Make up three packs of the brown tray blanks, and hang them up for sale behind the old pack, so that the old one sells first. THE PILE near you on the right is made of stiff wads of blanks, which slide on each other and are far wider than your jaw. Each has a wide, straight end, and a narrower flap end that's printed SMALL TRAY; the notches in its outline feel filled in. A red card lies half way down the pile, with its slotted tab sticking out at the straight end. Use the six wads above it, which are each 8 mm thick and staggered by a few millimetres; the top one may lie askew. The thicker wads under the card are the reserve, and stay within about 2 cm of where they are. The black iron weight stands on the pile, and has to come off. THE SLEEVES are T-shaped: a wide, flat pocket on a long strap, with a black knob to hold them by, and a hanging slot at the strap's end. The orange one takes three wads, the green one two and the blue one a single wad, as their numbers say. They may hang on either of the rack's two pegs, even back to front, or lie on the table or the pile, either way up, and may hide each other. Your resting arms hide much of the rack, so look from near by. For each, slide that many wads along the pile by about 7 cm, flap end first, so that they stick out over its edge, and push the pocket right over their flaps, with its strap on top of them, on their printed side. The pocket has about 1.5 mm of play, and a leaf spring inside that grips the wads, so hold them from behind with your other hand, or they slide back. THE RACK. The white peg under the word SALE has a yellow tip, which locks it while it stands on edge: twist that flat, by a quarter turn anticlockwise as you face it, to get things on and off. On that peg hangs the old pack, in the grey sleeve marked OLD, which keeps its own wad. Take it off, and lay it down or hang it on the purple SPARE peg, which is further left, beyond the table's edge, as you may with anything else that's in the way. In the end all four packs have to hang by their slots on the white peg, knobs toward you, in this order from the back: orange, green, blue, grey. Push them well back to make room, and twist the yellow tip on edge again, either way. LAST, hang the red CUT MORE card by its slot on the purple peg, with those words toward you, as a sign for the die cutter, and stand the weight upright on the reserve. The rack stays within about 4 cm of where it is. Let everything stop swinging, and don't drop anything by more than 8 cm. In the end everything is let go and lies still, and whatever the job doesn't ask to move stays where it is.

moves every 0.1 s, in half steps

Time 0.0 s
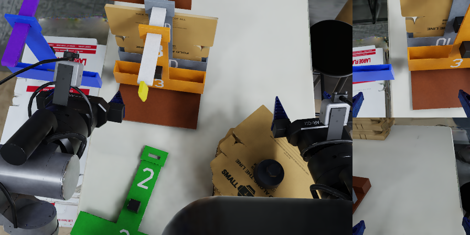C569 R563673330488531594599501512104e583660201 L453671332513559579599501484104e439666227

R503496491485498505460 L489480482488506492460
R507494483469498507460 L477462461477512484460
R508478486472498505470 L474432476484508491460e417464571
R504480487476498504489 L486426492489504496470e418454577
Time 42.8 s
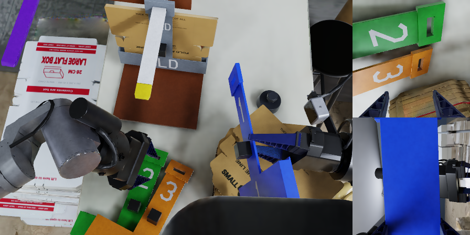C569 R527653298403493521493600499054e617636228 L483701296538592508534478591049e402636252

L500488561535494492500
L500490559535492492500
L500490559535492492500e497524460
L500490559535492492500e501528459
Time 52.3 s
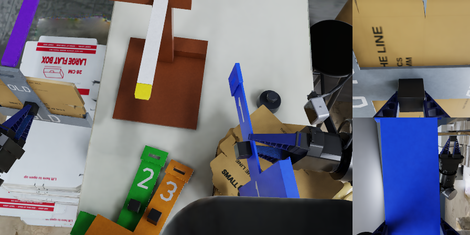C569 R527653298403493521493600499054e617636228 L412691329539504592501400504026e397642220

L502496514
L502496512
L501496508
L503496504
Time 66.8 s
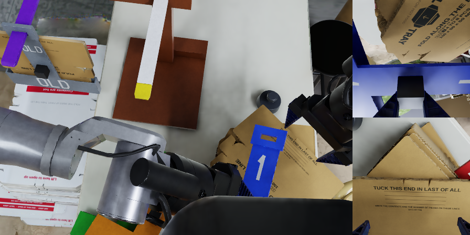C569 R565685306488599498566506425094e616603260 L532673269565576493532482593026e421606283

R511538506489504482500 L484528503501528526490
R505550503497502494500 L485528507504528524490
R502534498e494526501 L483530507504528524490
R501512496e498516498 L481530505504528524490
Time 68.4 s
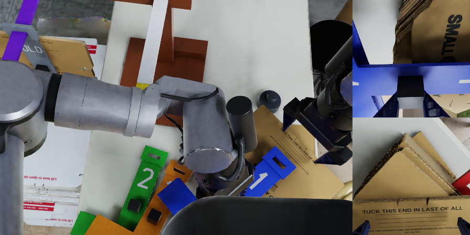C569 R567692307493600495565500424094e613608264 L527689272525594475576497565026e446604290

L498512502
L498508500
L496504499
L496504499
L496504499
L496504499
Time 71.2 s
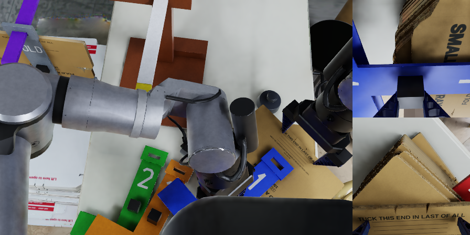C569 R567694307493600495565500424094e612609264 L527692272523594475576499565026e447605290

L504510501
L504512501
L500500500
L500500500
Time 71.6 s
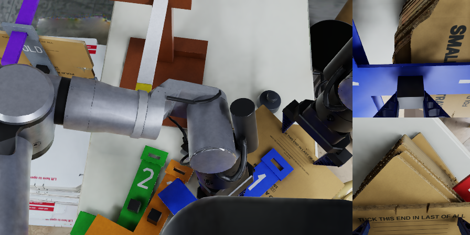C569 R567694307493600495565500424094e612609264 L527692272523594474576499565026e448606290

L500498500
L498498500
hold
hold
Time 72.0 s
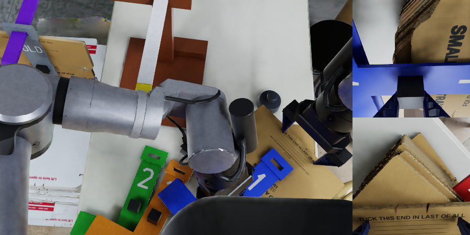C569 R567694307493600495565500424094e612609264 L527692272523594475576499565026e447606290

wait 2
R517498515 L507498503
R534498531 L511498506
R524508522 L517498507498500500490
R505516505 L520498509
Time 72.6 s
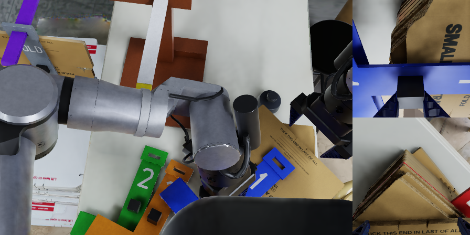C569 R571694311493600495564500423094e612609264 L528692273523594473576500565026e449606290

R483514487 L513498506
R473508474 L505498503
R464504468 L503498504
R457504463 L503498504
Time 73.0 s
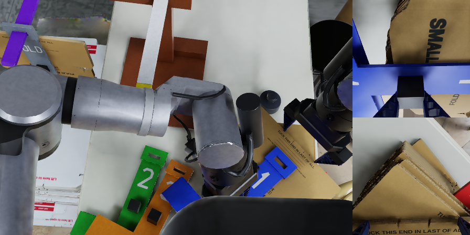C569 R567695307494600496564500423094e612610264 L529692273523594473576500565026e450606290

R462504466496496503500 L505498503
R466506469496496503500 L505498505
R471506471 L505496503
R471506471 L505498503
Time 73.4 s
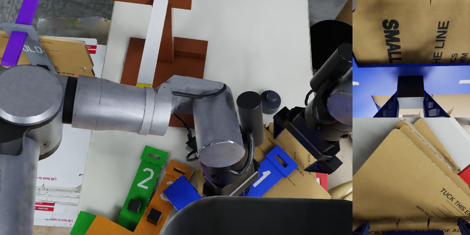C569 R562695303494600495565500424094e612610264 L530692274523594474576500565026e450606290

R473506472 L502498502
R471506475496498503500 L502498502
R471506473 L503498504502500500490
R468506469 L505498503
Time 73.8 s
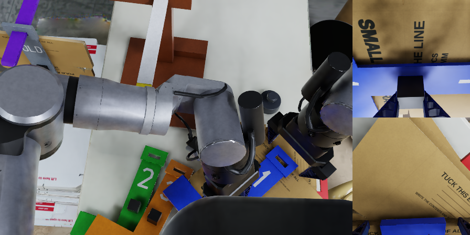C569 R559695300495600496564500423094e612611264 L530692274522594474576500565026e451606290

R464506466495498505500 L505498505
R457506461493498507500 L507498507
R452506458491496508500 L510496508501500496490
R500500500500500500500 L500500500500500500490
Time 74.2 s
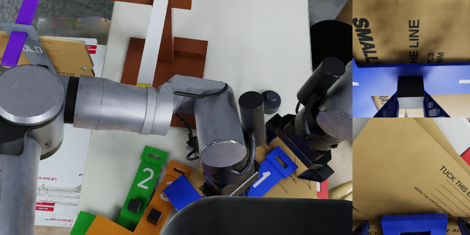C569 R559695300496600497563500422095e612611264 L530692274522594474577500564026e451606290

R500500500
R491504493
R497504496
R502502502
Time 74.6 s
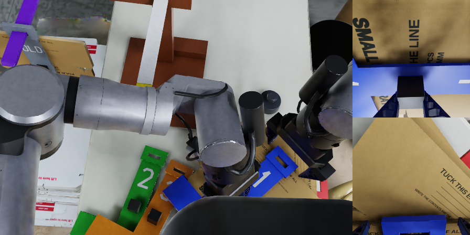C569 R558695300495600497564500423095e612610264 L530692274522594474576500565026e451606290

R500502498
hold
R502504502496500503500 L496500499
R507508503493498505500 L491502495502500498490
R497508496 L491502495
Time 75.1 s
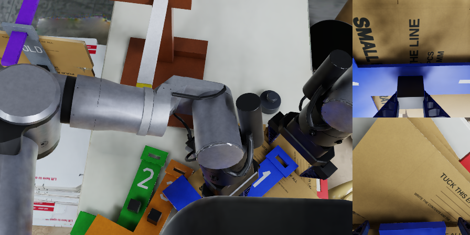C569 R559696300494600494564500423095e612611264 L530692274524594475576498565026e450606290

R485506486 L493504497
R483504485 L496504499
R487504486 L496502501
R485504484496498503500 L499500504500500500490
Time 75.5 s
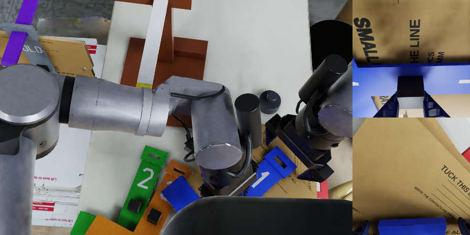C569 R557696299494600495564500423095e612611264 L529692274523594474576499565026e449606290

R483504483495498505500 L503500508
R480506481495498505500 L506498511
R476506478495498505500 L508496513501500496490
R474506476495498505500 L508496513
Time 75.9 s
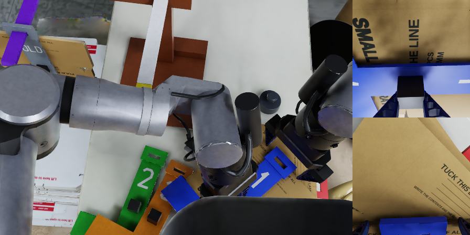C569 R557696299494600494563500423095e612611264 L529692274523594474577499564026e449606290

R471504473493498507500 L509496515
R469504471493496507500 L511496514
R466506469493496507500 L511494514
R473504472495496505500 L510494510
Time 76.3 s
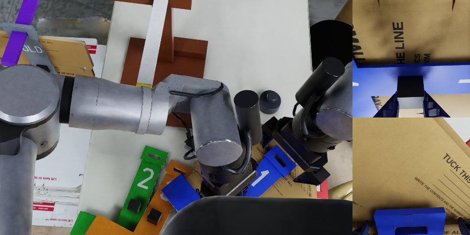C569 R555696297492599494563500423095e611612264 L529692274523594474577499564026e449606290

R473504472495498505500 L510496510504498497490
R473506472495498505500 L512494512
R475506476495496505500 L512494512503500495490
R473504472493496505500 L512494512503500495490
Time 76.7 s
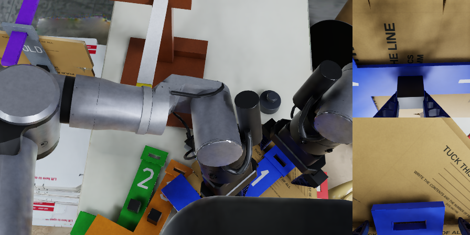C569 R554696296492599494563500422095e611612264 L529692275523594474576499564026e449606290

R471504471493496505500 L512494512503500495490
R471504471493496505500 L512492512
R475504474495498505500 L512492512
R475504472495498505500 L512492512503498495490
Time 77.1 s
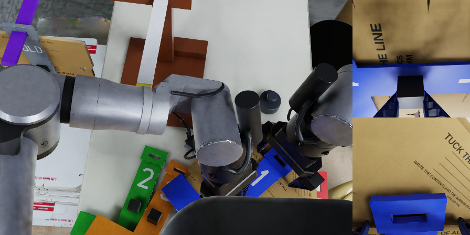C569 R552696295491599493563500422095e611613265 L529692275523594474577499564026e450606290

R473504472495496505500 L515492514503498495490
R470504469493496505500 L515492516503498493490
R468504467493496507500 L517492517503498493490
R468504469493496507500 L517492517503496493490
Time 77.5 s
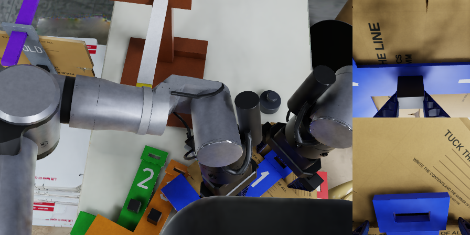C569 R552696294492599493563500422095e611613265 L529692274523594474577499563026e449606290

R471504471493496507500 L518490519505496495490
R471504471493496507500 L518490519505496495490
R471504471493496507500 L518492519505498493490
R471504471493496507500 L518492519505498493490
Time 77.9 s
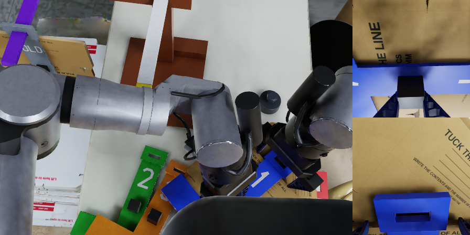C569 R552696294492599493563500422095e611613265 L529692274522594474577499564026e450606290

R471504471493496507500 L518492519505498493490
R471504471493496507500 L518492519503496493490
R471504471493496507500 L518492519503496493490
R494500489496496503500 L513492514503496493490
R516494509500496498500 L508490509503496495490
R520494513 L508492509503498495490
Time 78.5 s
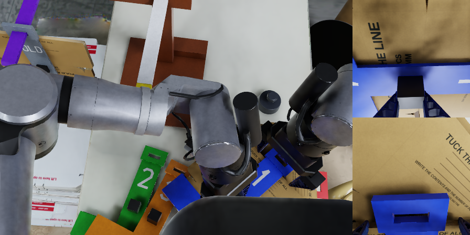C569 R553695295492599493564500424095e611612264 L529692275524594475576497565026e449606290

R542492519501508496500 L498492498
R557486527502516498500 L491494485
R544490521500514500500 L492496487
R532498498500522500500 L490480492500498500490
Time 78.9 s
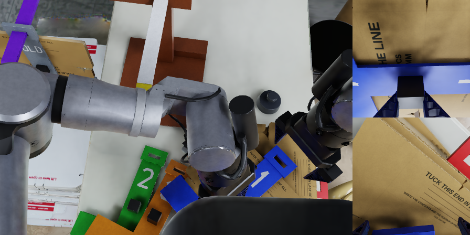C569 R562693299493600494556499417095e615609261 L528690273525594476576497565026e446604290

R533502482500534500500 L486462492502498498490
R533504478500532500500 L466464504507496493490
R525502481500526500500 L444476516511492492490
R522502484500524500500 L432484520513490492490
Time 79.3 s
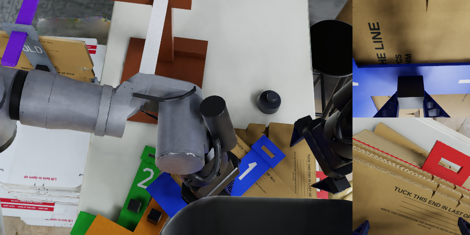C569 R568693296492600497536500407095e620605255 L519684276530594484572489569026e435599288

R512502490500514500500 L462492505507494495490e443500486
R514502489500514500500 L463496508507494495490e444506481
R520502486500520500500 L449492521510490490490
R526502483498524500500 L436494529512486490490
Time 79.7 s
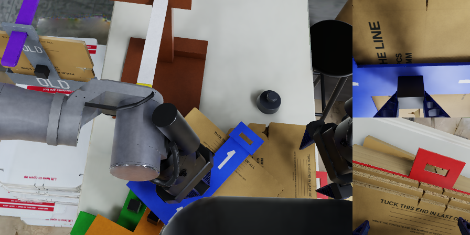C569 R572694293491600498523500403095e622603250 L509683281536593494566480572026e421598283

R514502489498514500500 L464496512505492495490
R514502489500514500500e509500480 L464500516507492495490
R518502487500522500500e513494471 L453500533513488492490
R524502484500526500500 L440504539513484494490
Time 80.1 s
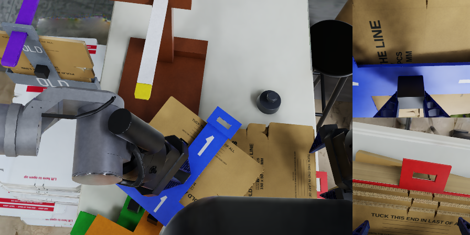C569 R575694291491600499509499400095e625601246 L500683287540591504559471575026e409597276

R514502489500514500500 L465502520507492495490
R516502487500514500500 L468504524507490495490e464508468
R520502486500522500500 L458506538513486492490
R526502483500524500500 L447508546515482491490
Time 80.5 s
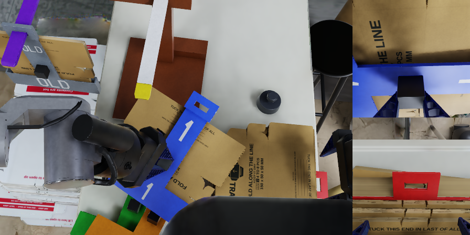C569 R579694289491600500496500400095e626598242 L492684294543589514552463577026e401597269

R512502490500514500500 L451510543517484491490
R503502493 L449512545517484491490
L454512538515484493490
L450514539517484493490
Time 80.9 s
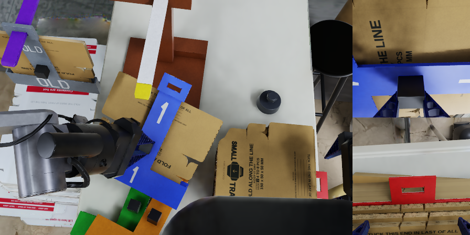C569 R580694288491600501490500400095e627596240 L481686304546583532539449576026e393597259

L448512541521484490490
L455510532517486493490
L454510528519486493490
L447508534525484490490
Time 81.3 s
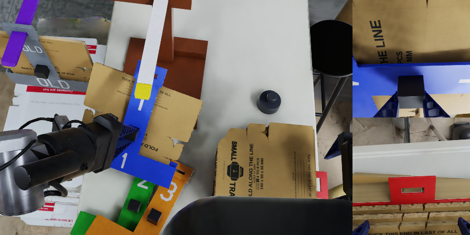C569 R580694288491600501490500400095e627596240 L472688312547573550527434570026e388601250

L453510520515488493490
L451508513517490493490
L441502520529488491490
L451510509515490495490
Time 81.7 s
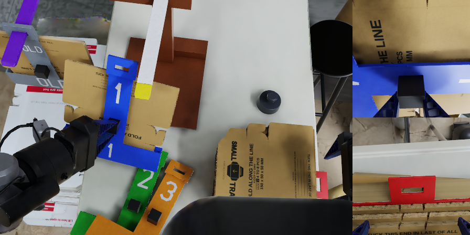C569 R580694287491600501490500400095e627597240 L461689316546562564518423561026e384608237

L452506504515492493490
L441496510529492491490
L441508502517490495490e506560408
L440506502517490495490
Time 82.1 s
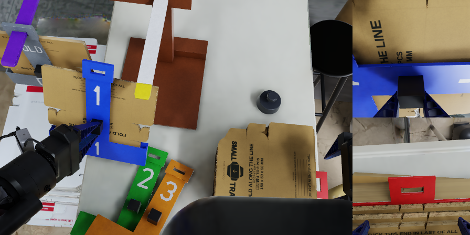C569 R580694287491600501490500400095e627597240 L452690317546549574512414549026e385619220

L436492507527494491490
L434504503519492495490
L432502508520494497490
L431496510526496496490
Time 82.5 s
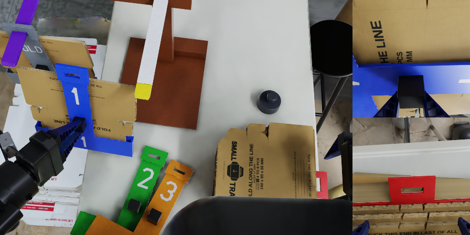C569 R580694287491600501490500400095e627597240 L441689318547533582507406534026e394633205

L428500508522494496490
L431500514521496494490
L428498521525498494490
L423500526526496496490
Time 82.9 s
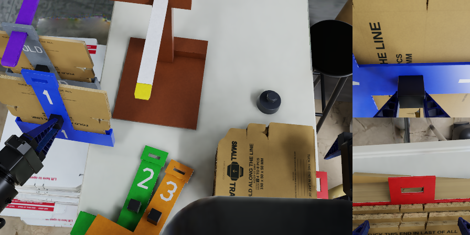C569 R580694287491600501490500400095e627597240 L427690320547517586503402518026e402644204

L432500528520496497490e513528549
L444500528515498495490e503518554
L457500524514500498490
L465500520512498498490
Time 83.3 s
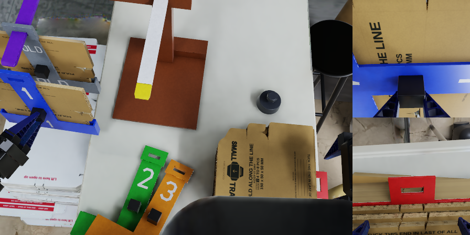C569 R580694287491600501490500400095e627597240 L417690324547507588501400507026e404649214

L469496518510498498490
L474496515508498499490
L484496511506498499490
L492496512
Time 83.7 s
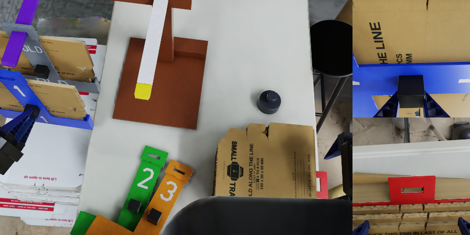C569 R580694287491600501490500400095e627597240 L414691327547503588500400503026e405650220

L496494515
L498492514
L500494514
L498496514
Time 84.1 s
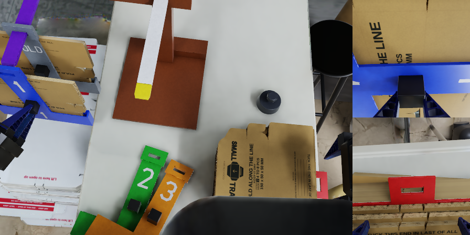C569 R580694287491600501490500400095e627597240 L413691329547503588500400503026e406650223

L498496513
L499496506
L500496502
L500494502
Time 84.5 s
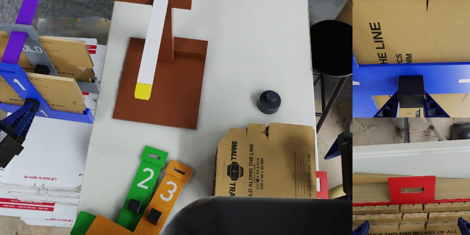C569 R580694287491600501490500400095e627597240 L413691330547503588500400503026e406650224

L500494502
L500496502
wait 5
L497500505
L498498511502500500490
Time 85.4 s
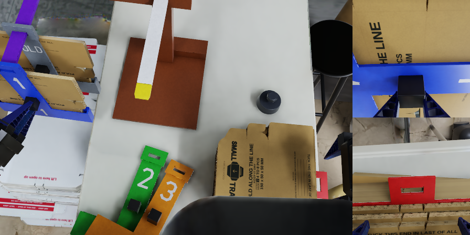C569 R580694287491600501490500400095e627597240 L413690331546502589500400502026e406650225

L501498520
L504500524
L506502523
L507498519
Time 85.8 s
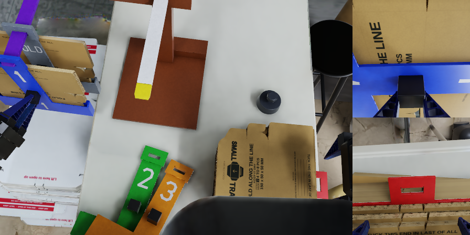C569 R580694287491600501490500400095e627597240 L413690335546502589500400502026e406650229

L507498515
L504498513498500500490
L504500513
L504500511
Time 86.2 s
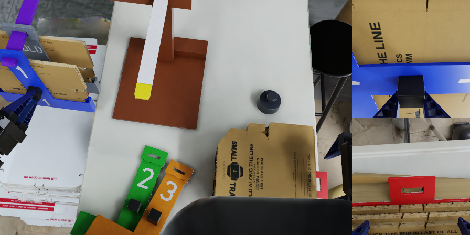C569 R580694287491600501490500400095e627597240 L414690338546502589500400503026e407650231

L504500513498502500490
L503500508
hold
hold
